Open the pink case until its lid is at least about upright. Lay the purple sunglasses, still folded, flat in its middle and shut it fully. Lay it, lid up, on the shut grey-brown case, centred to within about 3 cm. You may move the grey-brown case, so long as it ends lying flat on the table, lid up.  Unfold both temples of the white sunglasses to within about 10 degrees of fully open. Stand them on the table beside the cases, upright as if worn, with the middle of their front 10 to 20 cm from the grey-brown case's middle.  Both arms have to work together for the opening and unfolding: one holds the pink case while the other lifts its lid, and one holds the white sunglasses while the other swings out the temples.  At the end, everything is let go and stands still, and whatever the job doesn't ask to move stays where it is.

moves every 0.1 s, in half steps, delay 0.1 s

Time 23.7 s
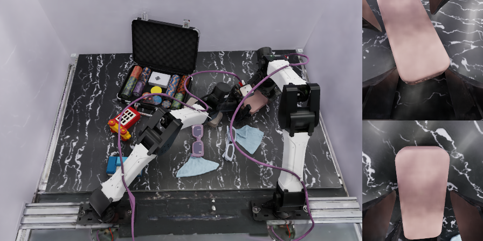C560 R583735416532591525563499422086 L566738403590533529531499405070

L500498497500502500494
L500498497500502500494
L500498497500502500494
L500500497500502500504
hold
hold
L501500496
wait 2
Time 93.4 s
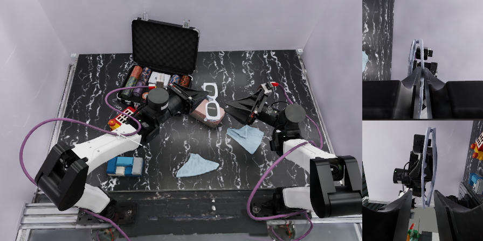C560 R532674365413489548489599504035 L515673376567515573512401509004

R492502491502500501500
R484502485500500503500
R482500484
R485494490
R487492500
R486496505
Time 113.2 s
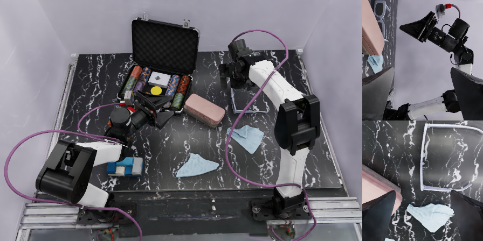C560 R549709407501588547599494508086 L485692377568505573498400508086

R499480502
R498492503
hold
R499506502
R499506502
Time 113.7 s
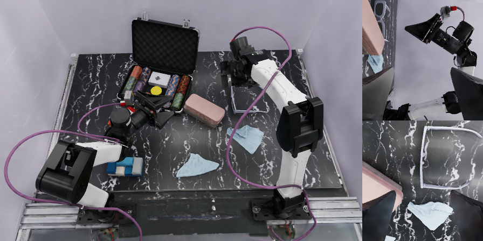C560 R549706407501587549600495508086 L485692377568505573498400508086

R499506502
R497506500
R497506500
R497506500
R500506500
R500506500
R500506500
R500506500
R500506500
R500506500
R500506500
R500506500
R500506500
R500506500
R502506501
R500506500
R500506500
R500506500
R500506500
R500504500
hold
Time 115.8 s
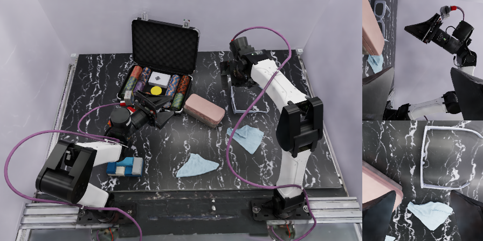C560 R549706407500587549599495509086 L485692377568505573498400508086

hold
hold
hold
hold
hold
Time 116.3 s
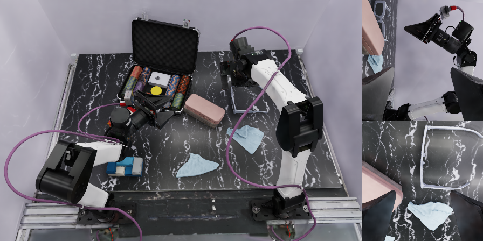C560 R549707407500587549599495509086 L485692377568505573498400508086

done
